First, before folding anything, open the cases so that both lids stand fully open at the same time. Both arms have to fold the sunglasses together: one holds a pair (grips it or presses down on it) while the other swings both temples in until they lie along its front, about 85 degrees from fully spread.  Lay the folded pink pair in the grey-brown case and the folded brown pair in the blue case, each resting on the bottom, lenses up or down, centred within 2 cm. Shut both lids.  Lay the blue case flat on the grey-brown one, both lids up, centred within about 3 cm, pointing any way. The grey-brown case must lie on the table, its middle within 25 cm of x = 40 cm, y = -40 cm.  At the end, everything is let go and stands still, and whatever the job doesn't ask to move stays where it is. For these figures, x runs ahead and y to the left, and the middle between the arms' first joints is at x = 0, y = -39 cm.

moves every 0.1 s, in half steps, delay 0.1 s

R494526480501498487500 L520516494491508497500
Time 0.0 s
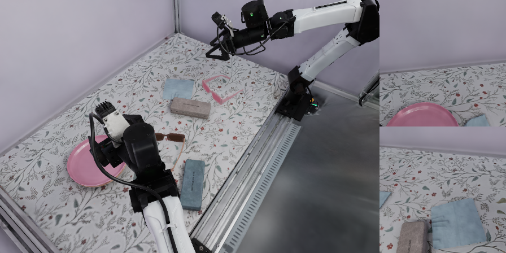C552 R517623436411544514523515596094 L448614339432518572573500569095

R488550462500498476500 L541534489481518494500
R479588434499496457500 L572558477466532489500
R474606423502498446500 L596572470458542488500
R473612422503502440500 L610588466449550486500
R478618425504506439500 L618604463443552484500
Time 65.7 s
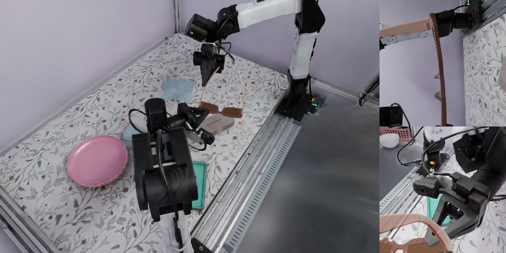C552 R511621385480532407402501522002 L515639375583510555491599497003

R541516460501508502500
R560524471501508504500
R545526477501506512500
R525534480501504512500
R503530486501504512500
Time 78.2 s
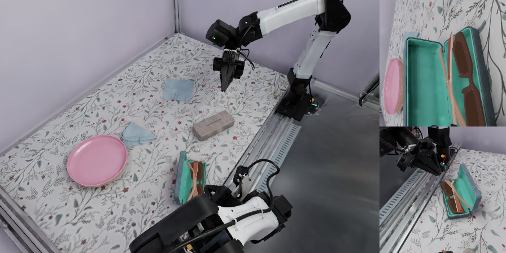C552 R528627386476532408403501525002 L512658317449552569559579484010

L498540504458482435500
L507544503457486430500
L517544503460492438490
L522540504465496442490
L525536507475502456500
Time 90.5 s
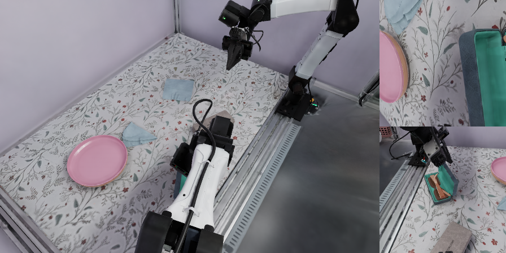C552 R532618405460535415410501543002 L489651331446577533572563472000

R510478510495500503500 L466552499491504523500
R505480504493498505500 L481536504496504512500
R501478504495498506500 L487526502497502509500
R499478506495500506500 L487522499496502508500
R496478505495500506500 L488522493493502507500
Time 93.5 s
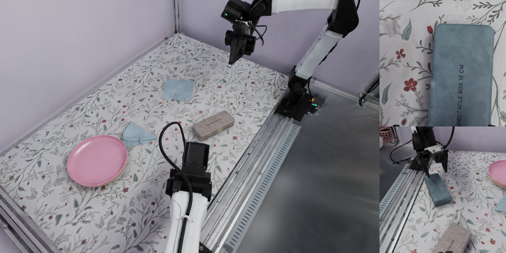C552 R534615406459532415410501544002 L501662324498588547600506493073

L519506504503510491508
L516506501502508492500
L514506503503508493500
L511504502501506494500
L507502503
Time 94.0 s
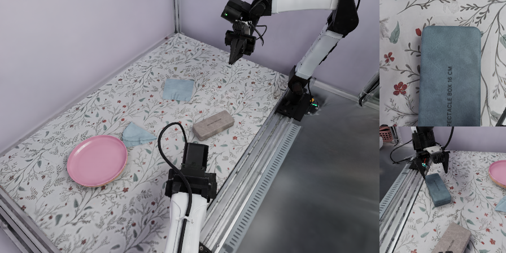C552 R534615406459532415410501544002 L503662324503588547599502489086

L504500502
hold
hold
hold
hold
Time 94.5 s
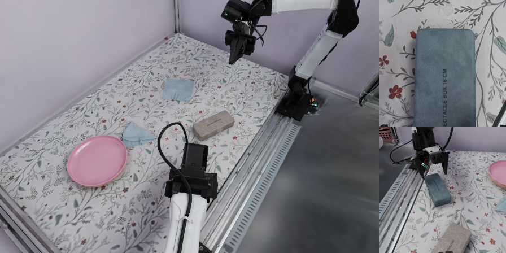C552 R534615406459532415410501544002 L504662324506588548599500488086

L500528500
L500556500
L501568509
L502562521
L505538535507502500500
L505524540510502500500
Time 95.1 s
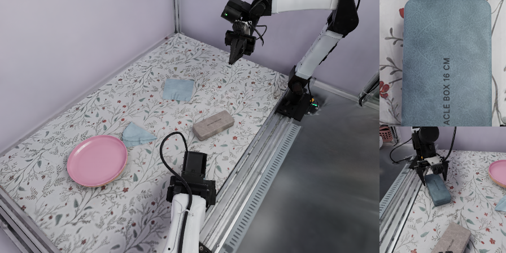C552 R534615406459532415410501544002 L503673323505590544599500488086

L506510530509502499500
L505502521507500500500
L503498512
L502500506
hold
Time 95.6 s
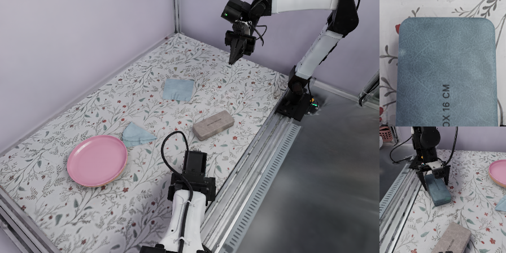C552 R534615406459532415410501544002 L504675327506588548599500488086

hold
L502504499
L499504498
L499502498498500501464
L499502498498500501464
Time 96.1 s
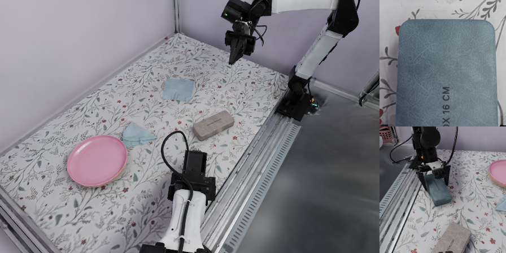C552 R534615406459532415410501544002 L504675328506587548599500488080

L499502498500500500477
L499502498500500500485
L499502498498500501485
L499500498498500501485
L499494498
L499488498
L505452514498506501490
L508416529498512501490
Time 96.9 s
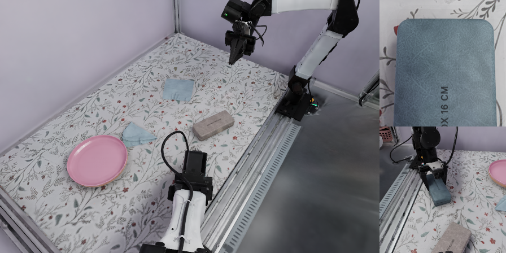C552 R534615406459532415410501544002 L504675328506588548599500487066

L522390575500534500490
L535380619504552499490
L546402648502570499490
L554426657499582498490
L562448661501592497490
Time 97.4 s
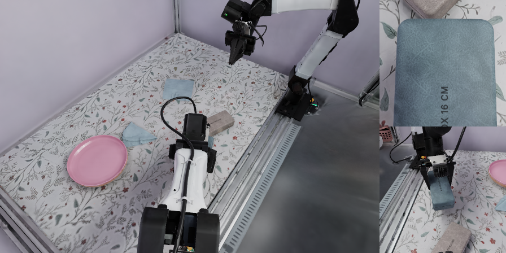C552 R534615406459532415410501544002 L508659347514589544594502467066

L566462663504596495490
L566484656503598493490
L562500647503596493490
L552514608502580492490
L540522569499564491490
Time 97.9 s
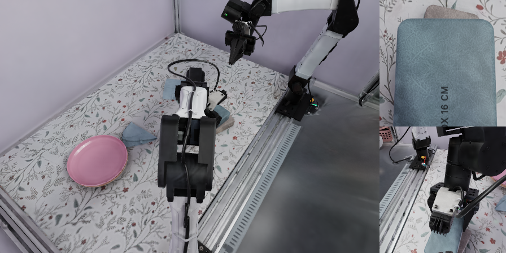C552 R534615406459532415410501544002 L518660383533589531565502424066

L527522518499542491490
L519514499499528491490
L514508488499516491490
L514514488499512491490
L514514488496508491490
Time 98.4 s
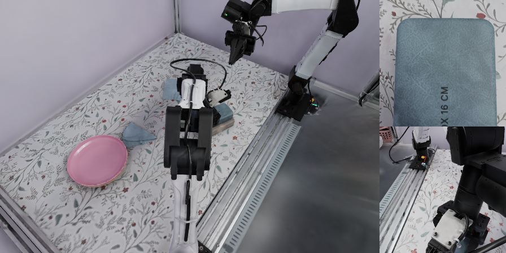C552 R534615406459532415410501544002 L521666390539589525549503413067

L513512487496506491490
L511510488495506493490
L508510487495506496490
L508510487495506496490
L508510487495506496490
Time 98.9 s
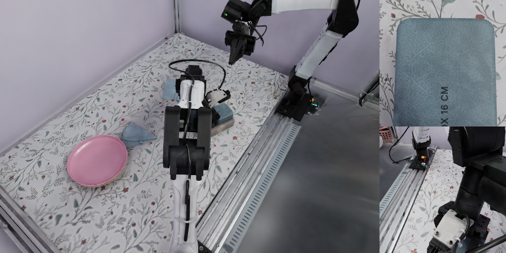C552 R534615406459532415410501544002 L521666390541588525549502413067

L504498485495506496520
L498486482495504496520
L481448476495502496518
L468408471
L455372470
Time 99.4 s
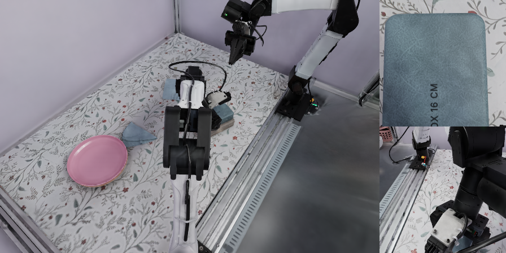C552 R534615406459532415410501544002 L521667388542588521546499411085

L446336474
L455342477508498497500
L470358474508500497500
L490396475505500497500
L498424479
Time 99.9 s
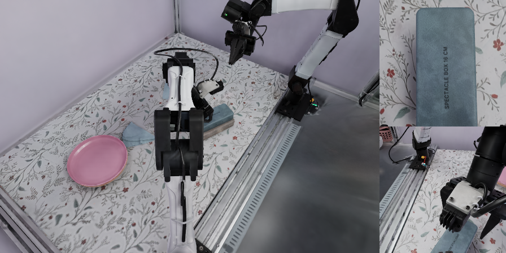C552 R534615406459532415410501544002 L513652386542589520546498411086

L499438484
L499440491508498497500
L498438497509498496500
L499438498511498498500
L497440499511498498500
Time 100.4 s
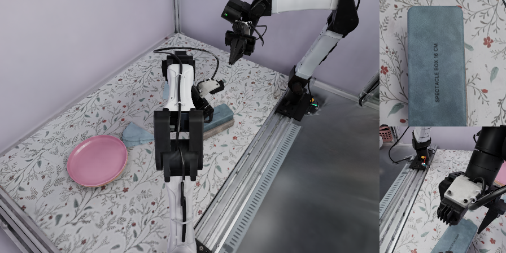C552 R534615406459532415410501544002 L513650383542589517545495411086

L497450499511498498500
L497472499506498498500
hold
L500514500
L501518502
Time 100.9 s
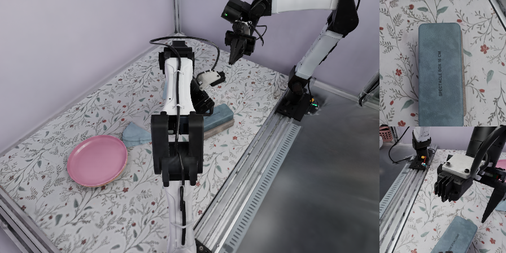C552 R534615406459532415410501544002 L512641383543587523546501411086

L501518502
L501518502
L501518502
L501518502
L501516502
L501516502
L500514500
L500508500
hold
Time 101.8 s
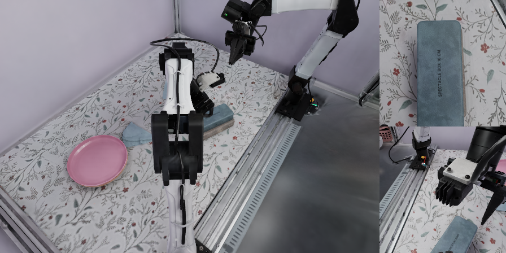C552 R534615406459532415410501544002 L512643383543588522546500411086

hold
hold
R500500500500500500540
R500500500498500501540
R500500500500500500540
R498500501500500500539
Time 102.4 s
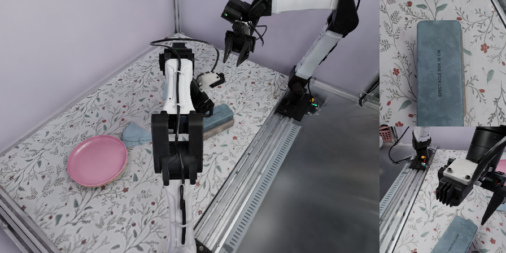C552 R534615406459532415410501544044 L512643383543588522546499411086

R498496501499500503532
R498496501499500503515
R500496500
hold
hold
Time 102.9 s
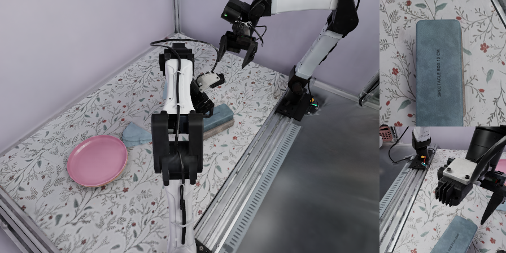C552 R534616407459532415410501544080 L512643383543588522546499411086

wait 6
R502496499
hold
R502496499
R502496499
hold
hold
hold
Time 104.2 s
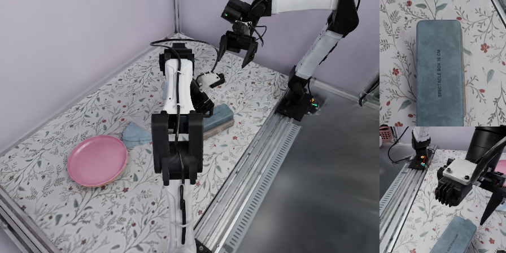C552 R534616407458532415410500544080 L512643383543588522546499411086

hold
hold
hold
hold
hold
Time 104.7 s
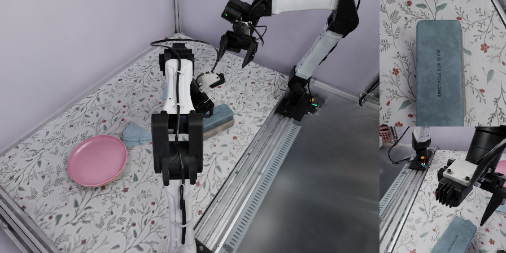C552 R534615407458532415410500544080 L512643383543588522546499411086

hold
hold
hold
hold
hold
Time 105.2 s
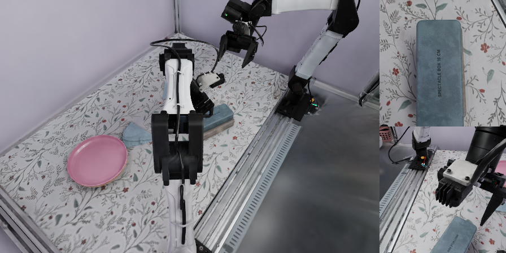C552 R534615407458532415410500544080 L512643383543588522546499411086

hold
hold
